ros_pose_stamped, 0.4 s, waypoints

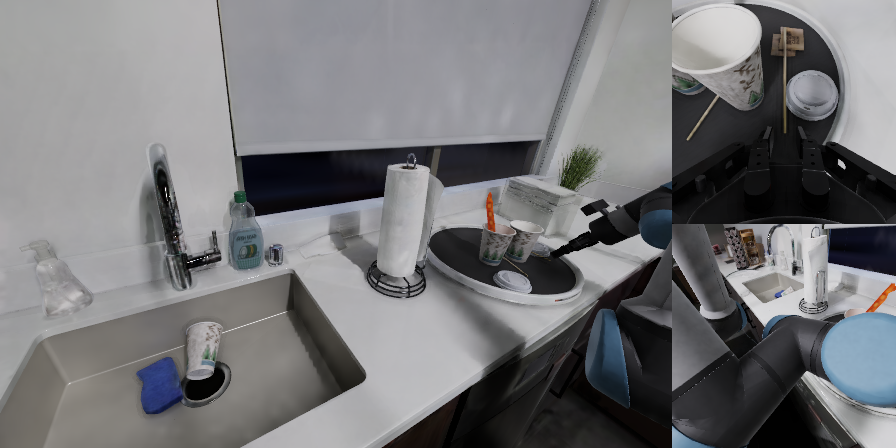R 457 -350 70, 57 8 -82, 14 -99 0, 28. Camera 60 566 455, 84 -36 -41, -37 -93 4
pose: {position: {x: 0.4569, y: -0.3503, z: 0.0705}, orientation: {x: -0.951, y: -0.067, z: -0.301, w: 0.020}}
gripper: {position: 0.0276}

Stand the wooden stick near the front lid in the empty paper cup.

pose: {position: {x: 0.4837, y: -0.3472, z: 0.0422}, orientation: {x: -0.951, y: -0.067, z: -0.301, w: 0.020}}
gripper: {position: 0.0147}
